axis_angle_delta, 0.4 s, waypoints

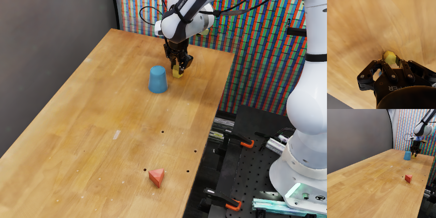R 490 -341 33, 0 0 -100, -91 41 0, 38. Camera 170 562 822, 26 -63 -73, -92 -39 0

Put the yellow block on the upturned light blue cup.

position: 0.7 1.7 10.4; rotation: -0.01 0.06 1.00 0.1; gripper: 0.0
